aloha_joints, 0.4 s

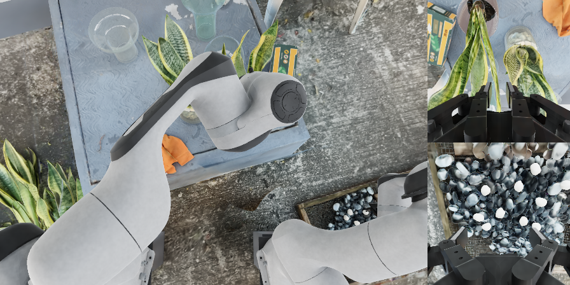R joints -59 41 -8 -138 37 171 -73, 114 -670 181, -3 10 -99, -96 -28 0, 85. L joints 13 -8 -60 -114 26 119 58, 459 -94 697, 49 20 -85, -34 94 3, 22. Camera 113 -47 1406, 26 2 -96, 0 -100 -2
[0.233, -0.146, -1.039, -1.984, 0.459, 2.079, 1.011, 0.26, -1.031, 0.716, -0.132, -2.403, 0.646, 2.977, -1.274, 1.00]

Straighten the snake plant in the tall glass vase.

[0.246, -0.013, -1.069, -1.853, 0.570, 1.972, 0.880, 0.26, -1.031, 0.716, -0.132, -2.403, 0.646, 2.977, -1.273, 1.00]
